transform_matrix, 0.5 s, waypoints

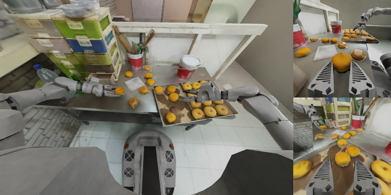R 460 -259 83, 44 68 -59, 84 -54 0, 96. L 503 283 69, 26 -82 -51, -95 -30 0, 70. Base. Head 0 54. Camera 48 25 612, 59 1 -81, 1 -100 0
right matrix: 0.320 0.841 0.435 0.460 0.497 -0.540 0.679 -0.259 0.806 -0.001 -0.591 0.083; gripper: 0.096
left matrix: 0.151 -0.955 0.257 0.503 -0.484 -0.298 -0.823 0.283 0.862 0.000 -0.507 0.069; gripper: 0.070
base: 0.000 0.000 0.000
head: 0.000 0.949

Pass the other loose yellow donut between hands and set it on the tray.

right matrix: 0.319 0.842 0.436 0.460 0.499 -0.540 0.678 -0.259 0.806 0.001 -0.592 0.083; gripper: 0.097
left matrix: 0.066 -0.998 0.010 0.482 -0.477 -0.041 -0.878 0.117 0.876 0.053 -0.479 0.077; gripper: 0.069
base: 0.000 0.000 0.001
